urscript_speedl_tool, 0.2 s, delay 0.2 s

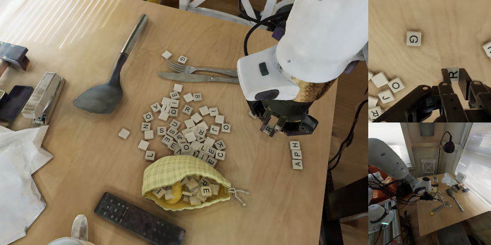R 169 487 235, 3 100 0, 80 -2 -60, 17. Camera 539, -1 89 45, 100 1 0

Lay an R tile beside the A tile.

speedl(in_tool([-0.073, 0.109, 0.024, 0.02, 0.01, -0.71]), a=5)
rq_move(254)
